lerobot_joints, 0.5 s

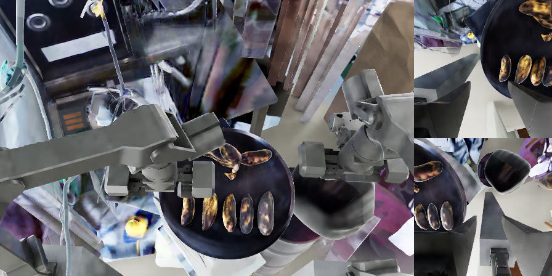R joints 9 76 58 -71 -3 9, 208 -267 118, 2 5 -100, 0 -100 -5, 38. L joints -59 95 76 -72 -4 -61, 160 69 118, 4 6 -100, 5 -100 -6, 55. Camera -81 -28 810, 46 3 -89, 6 -100 0
{"right_j1.pos": 9.2, "right_j2.pos": 75.6, "right_j3.pos": 58.1, "right_j4.pos": -70.9, "right_j5.pos": -2.7, "right_j6.pos": 9.1, "right_grip.pos": 44, "left_j1.pos": -58.5, "left_j2.pos": 95.5, "left_j3.pos": 76.1, "left_j4.pos": -72.3, "left_j5.pos": -3.7, "left_j6.pos": -61.4, "left_grip.pos": 64}

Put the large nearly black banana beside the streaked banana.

{"done": true}
